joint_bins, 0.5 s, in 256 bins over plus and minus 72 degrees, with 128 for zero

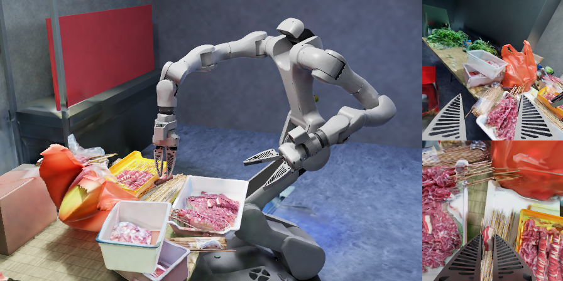R joints 13 0 -88 -53 60 -74 23, 579 81 134, 12 18 -98, 86 -52 1, 23. L joints 128 1 -55 -150 -57 39 -16, 354 434 248, 93 -1 -37, 11 -95 30, 116. Camera 970 1686 874, -32 -88 -34, -94 34 0

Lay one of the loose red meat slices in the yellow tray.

129 120 124 137 135 141 127 46 128 128 128 128 128 128 128 247
